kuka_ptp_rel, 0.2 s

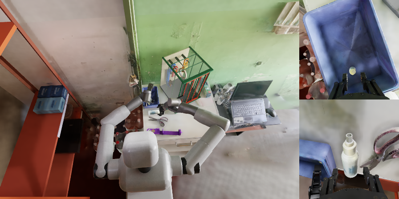R joints 100 48 -109 -100 -140 -32 -43, 471 -113 71, 24 37 -90, -96 -4 -27, 53. L joints -80 2 79 -56 -136 47 68, 572 -41 51, 37 -10 -92, -24 -97 0, 29. Camera -133 -25 1241, 52 -1 -85, -5 -100 -1

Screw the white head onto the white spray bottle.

R: PTP_REL {A1 2.00, A2 -0.46, A3 -2.39, A4 -0.01, A5 1.18, A6 1.03, A7 0.98}
R: GRIP(53.6)
L: PTP_REL {A1 0.02, A2 0.02, A3 -0.02, A4 0.05, A5 0.01, A6 -0.05, A7 -0.03}
L: GRIP(30.0)
